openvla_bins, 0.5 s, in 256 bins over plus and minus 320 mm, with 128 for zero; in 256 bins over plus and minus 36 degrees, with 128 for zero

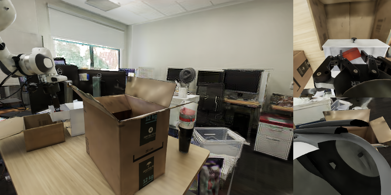R -507 82 813, 10 96 25, -60 -14 79, 61. Camera 406, 4 -98 -21

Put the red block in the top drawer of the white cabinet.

128 126 127 127 127 128 213
